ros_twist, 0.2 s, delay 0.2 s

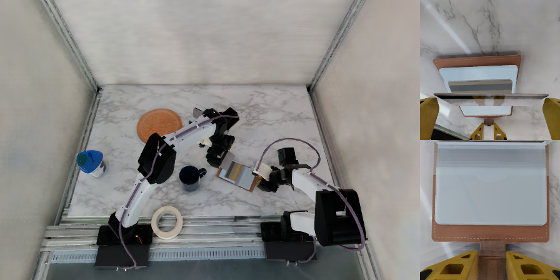R 203 -226 19, 21 42 -88, 90 -43 1, 21. L 297 -72 70, -13 -23 -97, 87 -50 0, 84. Camera -160 16 970, 51 -3 -86, -2 -100 2

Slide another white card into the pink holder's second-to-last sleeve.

right_twist: {linear: {x: -0.024, y: 0.011, z: 0.001}, angular: {x: -0.01, y: -0.01, z: -0.27}}
right_gripper: {position: 0.019}
left_twist: {linear: {x: 0.000, y: 0.000, z: 0.000}, angular: {x: 0.00, y: 0.00, z: 0.00}}
left_gripper: {position: 0.079}
